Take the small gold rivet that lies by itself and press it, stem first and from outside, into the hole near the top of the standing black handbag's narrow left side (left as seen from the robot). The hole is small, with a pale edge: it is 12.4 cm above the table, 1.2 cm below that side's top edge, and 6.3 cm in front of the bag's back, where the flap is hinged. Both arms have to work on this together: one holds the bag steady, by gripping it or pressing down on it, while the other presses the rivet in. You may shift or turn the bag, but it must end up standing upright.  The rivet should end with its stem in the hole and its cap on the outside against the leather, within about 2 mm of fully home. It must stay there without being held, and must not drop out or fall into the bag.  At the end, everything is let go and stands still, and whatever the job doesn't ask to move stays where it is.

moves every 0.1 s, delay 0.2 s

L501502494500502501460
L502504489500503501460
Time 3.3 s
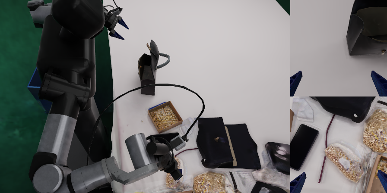C556 R532724324548582531554500416103e438666288 L472724522580558483479499402103e362672500

L505508474500507503460
L507511463500510504460e506508505
L508514451500513505462e509510507
L509514445499515505479
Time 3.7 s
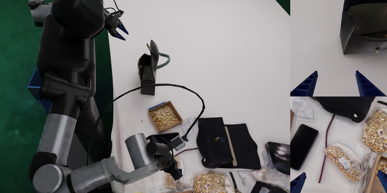C556 R532724324548582531554500416103e438666288 L473727513575561476471498404042e364672502

L507514442499516505494
L505514443500515505500
L504513442500516505500
L504512441500516505500
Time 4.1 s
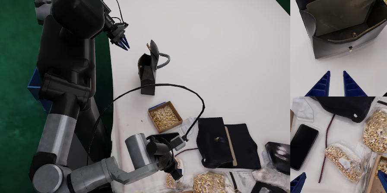C556 R532724324548582531554500416103e438666288 L476734491563567461452494412021e370674508

L502512442501516505500
L501511441501516505500
L501511441500516504500
L501510441500516504500
